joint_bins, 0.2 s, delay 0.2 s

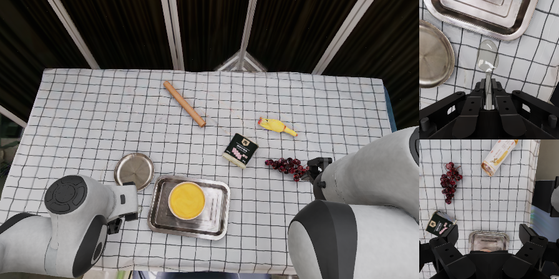R joints 0 -41 -1 -153 1 113 45, 331 -247 307, 1 2 -100, -100 0 -1, 85. L joints 3 -17 -10 -173 -2 156 27, 305 228 91, -1 4 -100, -97 -23 0, 8. Camera 250 -26 858, 36 0 -93, 4 -100 2

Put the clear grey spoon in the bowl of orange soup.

128 128 128 128 128 128 128 255 126 135 113 139 136 121 105 0
